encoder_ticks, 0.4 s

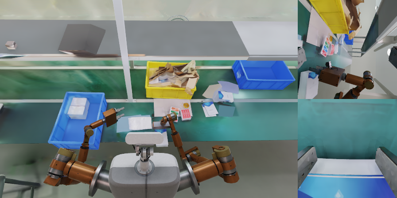R joints 146 -101 -93 -95 -5 115 19, 412 -142 41, 19 2 -98, 6 -100 -1, 55. L joints 55 98 -90 -118 -47 58 -53, 462 168 246, 55 -83 -13, 7 -11 99, 84. Camera -162 -3 1380, 55 -3 -84, -2 -100 2
3708,904,986,973,1992,3352,2263,55,2678,3158,1027,708,1513,2703,1444,84

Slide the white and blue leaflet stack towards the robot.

3723,922,965,963,2025,3380,2275,54,2744,3197,1157,723,1512,2663,1510,70
